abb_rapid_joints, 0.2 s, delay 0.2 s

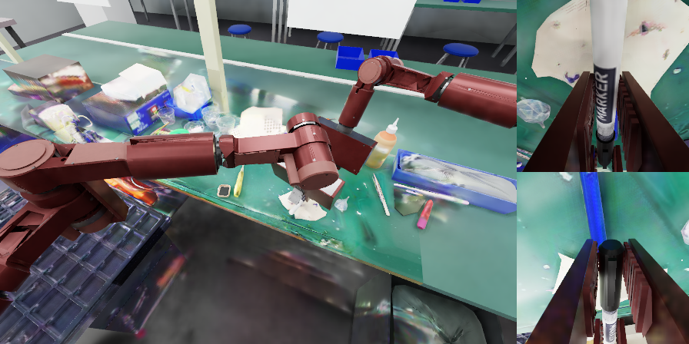R joints 38 75 -10 -52 112 87 78, 682 -186 63, -18 17 -97, -68 -74 -1, 14. L joints -35 104 2 -69 -80 75 137, 619 -129 64, 23 -20 -95, 67 74 0, 11. Base. Camera 293 -1 544, 65 0 -76, 0 -100 -1
T_ROB_R: MoveAbsJ [37.7,75.4,-9.8,-52.3,112.0,87.2,78.5], vmax, fine, tool0;
T_ROB_R: g_MoveTo 13.7;
T_ROB_L: MoveAbsJ [-35.2,103.7,2.3,-69.1,-79.7,74.6,137.5], vmax, fine, tool0;
T_ROB_L: g_MoveTo 11.5;
Set_base [0.0,0.0,0.0];

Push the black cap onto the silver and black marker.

T_ROB_R: MoveAbsJ [37.8,75.8,-10.0,-53.8,112.0,86.6,80.1], vmax, fine, tool0;
T_ROB_R: g_MoveTo 0.0;
T_ROB_L: MoveAbsJ [-35.3,103.4,2.5,-69.2,-79.5,74.7,137.3], vmax, fine, tool0;
T_ROB_L: g_MoveTo 0.0;
